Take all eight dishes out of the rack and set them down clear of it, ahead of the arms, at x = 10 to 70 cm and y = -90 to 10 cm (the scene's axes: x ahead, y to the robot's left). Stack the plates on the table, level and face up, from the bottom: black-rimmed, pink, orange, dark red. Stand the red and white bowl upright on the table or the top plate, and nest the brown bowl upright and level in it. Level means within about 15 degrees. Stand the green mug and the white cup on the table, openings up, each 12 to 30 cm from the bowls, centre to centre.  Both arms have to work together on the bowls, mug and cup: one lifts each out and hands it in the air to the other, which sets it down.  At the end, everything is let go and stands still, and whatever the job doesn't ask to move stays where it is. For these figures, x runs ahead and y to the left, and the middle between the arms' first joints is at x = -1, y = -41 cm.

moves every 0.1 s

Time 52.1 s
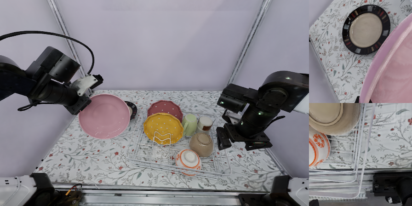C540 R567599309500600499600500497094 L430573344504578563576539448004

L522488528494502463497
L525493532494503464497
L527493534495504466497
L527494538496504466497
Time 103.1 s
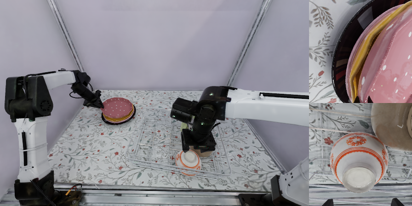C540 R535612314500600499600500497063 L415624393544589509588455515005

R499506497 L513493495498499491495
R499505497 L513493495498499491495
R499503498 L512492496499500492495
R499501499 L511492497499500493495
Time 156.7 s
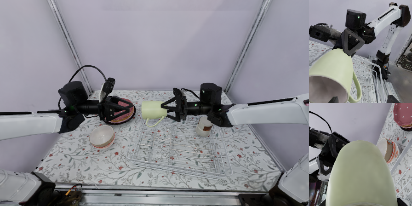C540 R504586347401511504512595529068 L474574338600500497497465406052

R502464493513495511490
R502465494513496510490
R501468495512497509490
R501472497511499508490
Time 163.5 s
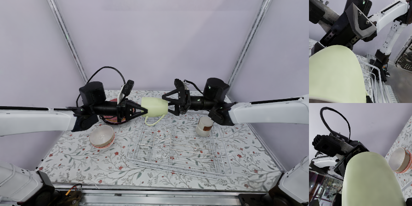C540 R504574346400499502500590543093 L490576335600504494496462408005

R513510496497498495500 L485495503503499501495
R525511496497498493500 L470496505504500505495
R533511496497498492500 L461498504503500508496
R534513495496498488500 L454501508504500513496
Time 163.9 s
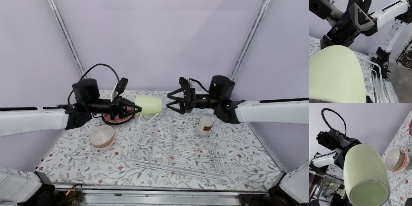C540 R511573347400502504504590544093 L482574337600507496499463407005

R529518493495497484500 L455505508503502517496
R522523492494496482500 L463508505501504518496
R520522494494496480500 L461514503499504520496
R520520496495496479500 L458521500497505522496
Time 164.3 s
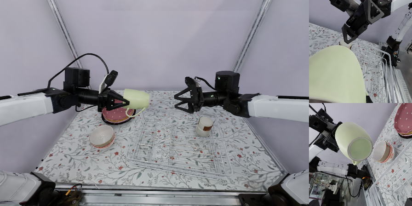C540 R518576348401517504517588544093 L470572343597523500508469405005

R519519495494497481500 L462522497495506520496
R521521493494497480500 L460526499494506521496
R523524492493497479500 L458529498493506522496
R521521493494497480500 L462526496493506520496
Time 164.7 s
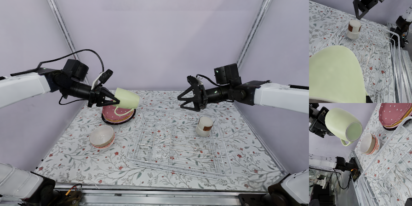C540 R522578349405531503529585544093 L461575348592539500512472405005

R523523496494498479486 L459524498493505520496
R523529496492498477486 L458523497493505521496
R521532497491499479490 L463519496492505518496
R523531497491499478500 L461520498492504519496
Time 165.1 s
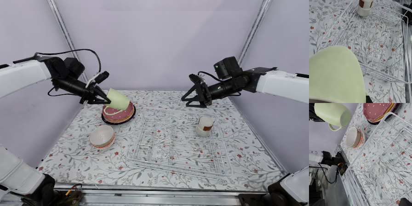C540 R528580350412548503544577546080 L447580353581559501518477404005

R525529495491499477500 L460521498491504519496
R523524496492499479500 L464519497491503518496
R524524496492499479500 L462520498491503518496
R526526495492499478500 L460522497491503519496
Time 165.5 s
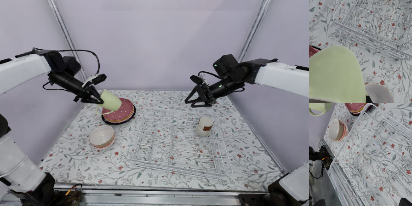C540 R534583352422563503557568546080 L437584358568573502522482404005

R524524495492500480500 L464519496491503517496
R525524496492500479500 L461522497490502518496
R526523496492500478500 L460524496490502519496
R524521496492500480500 L464522493490502517496
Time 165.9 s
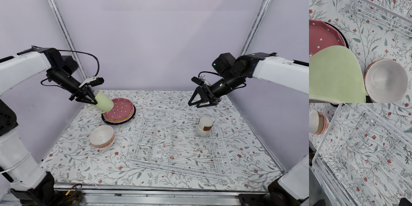C540 R539586353433574503566559546080 L427588362555583503524487404005

R525522496492500479500 L461524492490501519496
R527522495492500478500 L459526491490501520496
R525520495492500480500 L462524490490501518496
R526520496492500479500 L460528488490501519496
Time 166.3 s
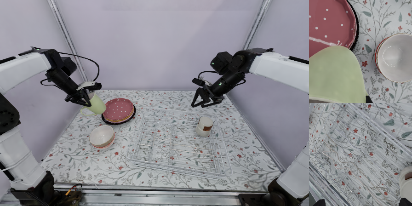C540 R545589355446584504576546546080 L417594364539592503527491404005

R527522495492501478500 L458531486491501520496
R525520495492501480500 L463530485491501518496
R526521494492501478500 L464538479490501520496
R527522494492500477500 L465540476491501521496
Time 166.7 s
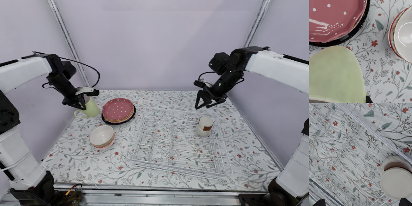C540 R552593357463593504584531545080 L406602365520598503529496405005

R524519494492500480500 L470535476491501518496
R524522493492500478500 L475532476493501516496
R522523492492500478500 L481526480495501513496
R519521491493500480500 L485525480495501511496
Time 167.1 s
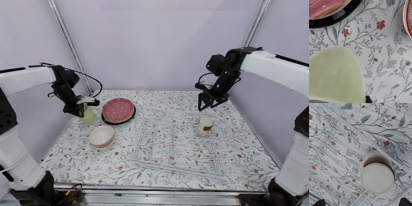C540 R558597359479598504588517544080 L400612363507600501530499405005

R515523490493500482500 L490522480494501508496
R512523489493500484500 L492520482494501506496
R510525489493500486500 L494517482493501504496
R509527488492501487500 L495515481493501503496
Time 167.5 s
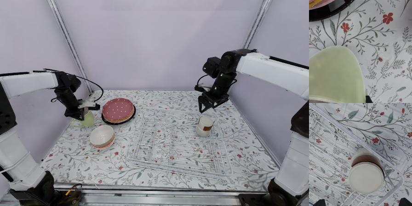C540 R561599359490599505589507546080 L398618363503600503530502405005

R508526487491501489500 L496511480492501503496
R506524488492502491500 L497511479492501503496
R505523489492502492500 L497510478491500502496
R504524488492502493500 L497511477491500502496
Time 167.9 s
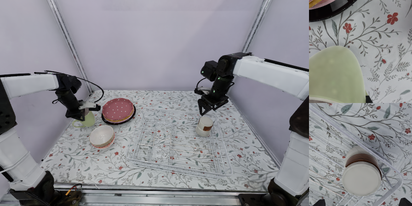C540 R562603359495600504589503546080 L398619364503600504530503405005

R503524488492502493500 L497511477490501502496
R503522488492502494500 L497510477490501502496
R502519488493502495500 L497508477490501502496
R502517488493502495500 L497508476490500502496
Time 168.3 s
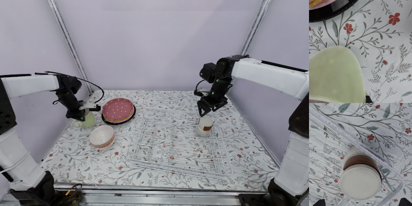C540 R562605359497600504589501545080 L398620364503600505530504405005

R502515487492502495500 L497508476490500502496
R502514487492502495500 L497508475489501502496
R502513487492501495500 L498506477490501502496
R503512488493501496500 L498503481492501501496
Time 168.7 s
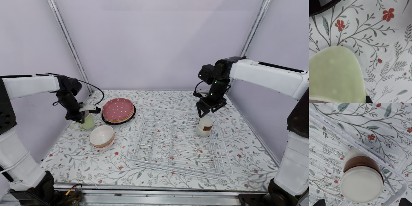C540 R561607359498600502589501545080 L398622361501600501530500405005

R503509490494501497500 L499502486494501501496
R504504492496501498500 L500500491496501500496
R503500495 L500499495
R502500498 L500499498
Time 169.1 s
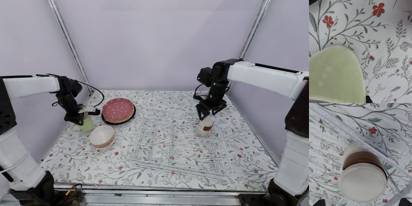C540 R562609357500600498590501544080 L397622358501600496529496405005

hold
hold
L500499502
L500499502
L500499502
L501499502
L501499502
L501499502
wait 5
R501508498 L500501501
R502515497 L500503501
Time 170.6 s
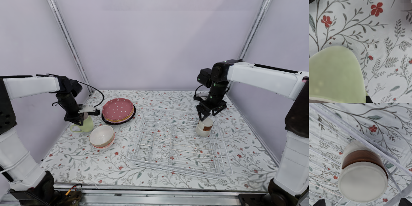C540 R563611355501600496590501544080 L397622358501600496529496404005

R503519496 L500504501
R500508502503500502500 L501504500
R498503506505500503500 L501504499
R496500508506500503500 L501504499
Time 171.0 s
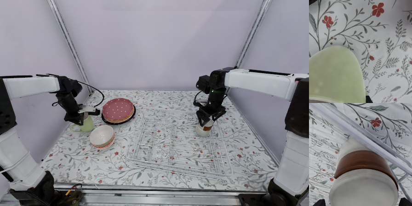C540 R564617354502600493590501544080 L397622358501600497529497404005

R497502505505499503500 L500504498
R497501505505499502500 L500504498
R498500505505500502500 L500504498
R498500504504500502500 L501504498499499500520
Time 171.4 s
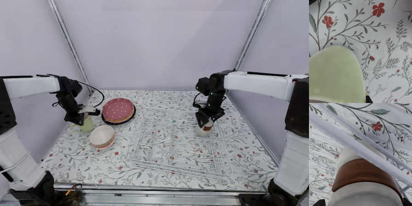C540 R563620354501600495590501544080 L397623358501600497529497404006

R500501503504500502500 L501503498499499500520
R500500502503500501500 L501502498499499500517
R500498501 L500503497
R501495501 L500502496
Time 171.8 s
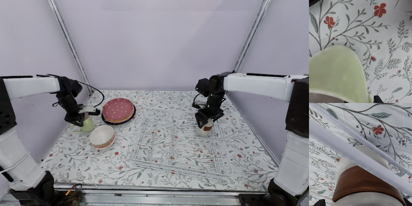C540 R563621355501600496590501544079 L397623359501600497529497404024

R501495501 L500502497
R502495501 L500502497
R501495500 L500501498
R501495500
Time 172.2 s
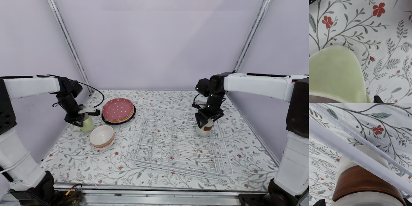C540 R563621355500600496590501544079 L397623358501600497529497404024

R501495500
R500497501
hold
hold
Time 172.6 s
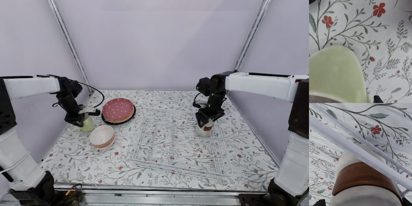C540 R563620355501600498590500544079 L397623358501600497530497405024

hold
R499500500500500500460
R499500500500500500460
R499500500500500501460
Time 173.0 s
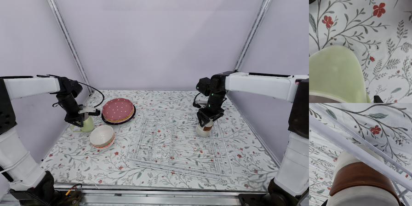C540 R563620355501600498590500544064 L397623358501600497530497405024

R500500500500500501460
R500500500500500501460
R499500500500500501460
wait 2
R498494491498501500490 L500486501
R498488483496502498490 L500471501
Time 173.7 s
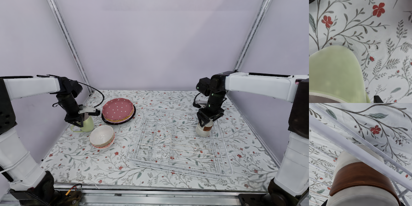C540 R564620354501600497590500544064 L397622358501600496530496405024

R499488483495503498490 L500469501
R496478479495503498490 L503461502501501498500
R493470476495503497490 L506459497501501495500
R486459483500501500490 L512460494501502491500
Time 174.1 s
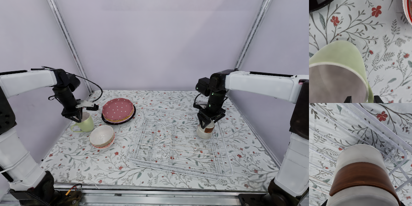C540 R562616350502600492590501543064 L398613359502600497530497405024

R481451491506500502490 L518464493502502487500
R479451499509499504490 L522470491502503486500
R480450498507501506490 L526475490502504484500
R483451494504502506490 L529476492504504482500
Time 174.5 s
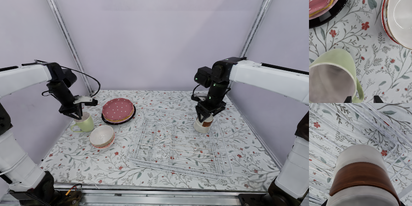C540 R556603350498600500589501545064 L403607357513599498529494405024

R487458490501503506490 L528478494505504483500
R484462488498504511490 L533478493505505480500
R481465487496505516490 L537479490505505478500
R476467489494506522490 L542481488504506476528
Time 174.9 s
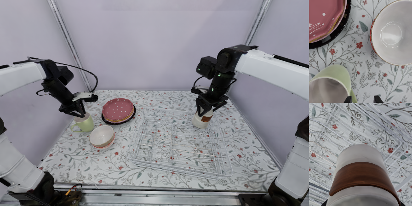C540 R552593347489599499589510543064 L410602355529596502528494404028

R473467492494507526490 L545481486504506474528
R470469494493508528490 L547481487505506473518
R468469497493508529490 L548481488506506473500
R464470498494508530490 L548480490506506473500
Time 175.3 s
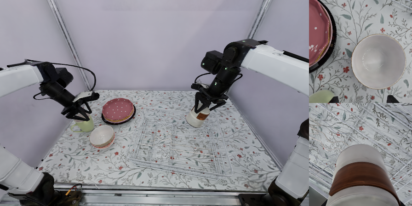C540 R546587345468595493588532536064 L421598350549587502522490403051

R462470499494508531490 L548478492507505472500
R459470501495508533490 L548478493507504472500
R459473502494508533490 L547478493506503471500
R458477503493508533490 L547476493507503471500
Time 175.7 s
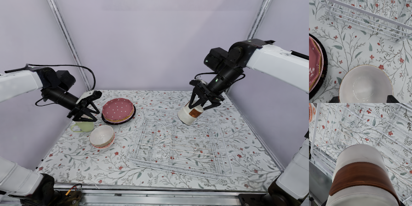C540 R537582343446583490579555527064 L433595346566575504517490402051

R457477505494507534490 L547475494507503471500
R456477506495507534490 L546474494507503471500
R455474506496507535490 L546473495507504470500
R454473507496506536490 L545472496506504470500
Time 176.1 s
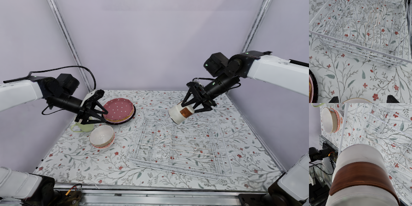C540 R528582343426567491566574514064 L445592342581558505513491401051

R453472507497506536490 L545471496506504470500
R451472506497505537490 L544470496507504470500
R450471505498504537490 L544468496508504470500
R452469505499503537490 L542465497508504471500
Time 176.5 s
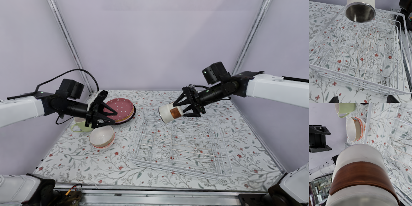C540 R518584344412546494546589501064 L457589339592538505509490401051

R456467506501503535490 L538464498508504473500
R464464505503502531490 L530465500508503477500
R470464504504501528490 L525467500508503479500
R474465503505500525490 L520469500509502482500
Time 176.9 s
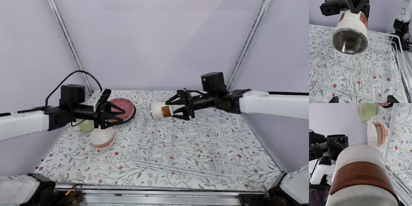C540 R509582345403526499526596495064 L466585338598520505507491401051

R478471502505500522490 L518473498508503484500
R480479501504499518490 L515477499507502487500
R483485501503499515490 L513482500506502489500
R486488502503500512490 L510487501505501492500
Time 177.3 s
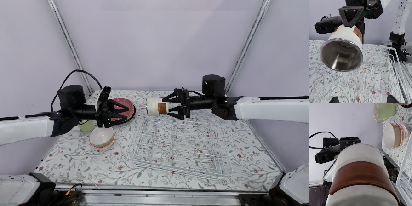C540 R505579345401513500513599495064 L471580337600509503503494400051

R487489502504500511490 L509489501505500493500
R487490501504501511490 L509490501505500493500
R487492502503501511490 L509492501504499493500
R489494502503501509490 L507494503503499494500
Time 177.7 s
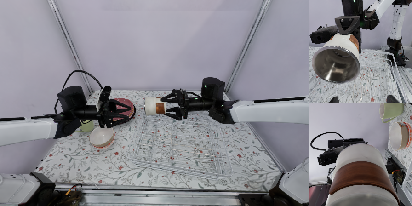C540 R503579344400508500508600494064 L473579335600504501501495400051

R491492503504501508490 L505495504503498496500
R493490503504501506490 L503494505504498497500
R494491502505501506490 L502496504503498498500
R494493501504500505490 L502497504503498498500
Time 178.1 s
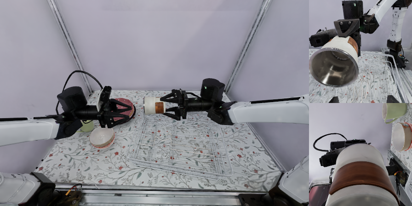C540 R503578345400505500505600494064 L473578336600502501501496400051

R494493501504500504490 L502497504503498498500
R495494501503500504490 L502498503502499499500
R497494501503500503490 L501500502
R499493502503501503490
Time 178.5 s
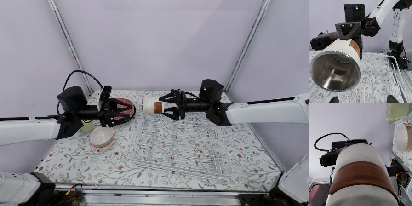C540 R501578345400503500503600495064 L474578336600501502502497400051

R500494501503501502490
R500496501
hold
hold
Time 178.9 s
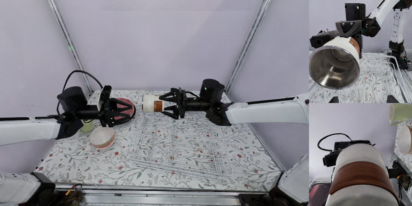C540 R501577345400501501501600497064 L474578336600501502502498400051

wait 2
L513500502
L524500503
L528499504501501501500
L526492507
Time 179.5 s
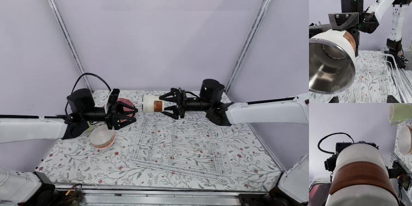C540 R501577345400501501501600497064 L480581335600503499499494400051

L521487510505498499500
L518488509504498499500
L517491507504499500500
L513491506503499500500
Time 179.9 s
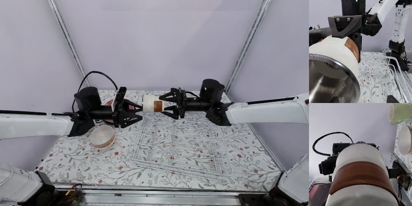C540 R501577345400501501501600497064 L486580337600504500500495400051

L510491506504499500500
L509491505504500499500
L510492505504500499500
L511492504503500499500
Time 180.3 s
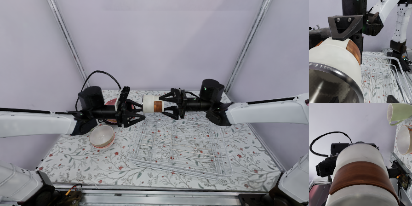C540 R501577345400502501502600497064 L488581337600504500500494400051

L510490504504500499500
L507488503504500499500
L504488504504500499500
L503490504504499499500
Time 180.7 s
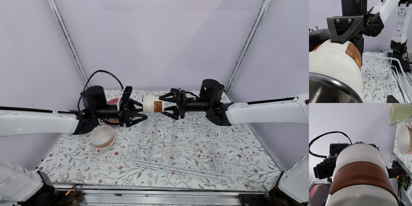C540 R501577345400502501502600497064 L490580338600505500500494400051

L502491503504500499500
L502491503504500499500
L502491502504500499500
L502492502503500499500
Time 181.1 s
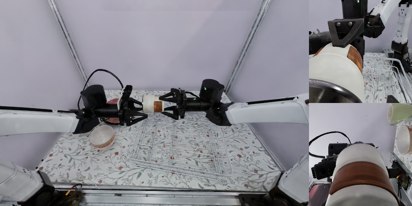C540 R501577345400502501502600497064 L490579338600504500500497400051

L501495501
L501498500
hold
hold
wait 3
